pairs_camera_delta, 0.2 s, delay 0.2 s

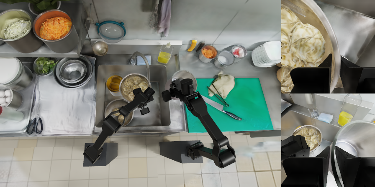R 187 -42 962, -31 -41 86, 91 -40 14, 8. L 0 58 1191, -3 5 100, 36 93 -4, 6. Camera 1403, 5 -30 -95

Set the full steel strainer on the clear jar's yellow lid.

R: position x=-106 y=+34 z=+17 rotation rx=+0.1 ry=+0.5 rz=-10.6 grip=-8 | L: position x=-91 y=-14 z=-3 rotation rx=-0.1 ry=+3.0 rz=+10.2 grip=-6
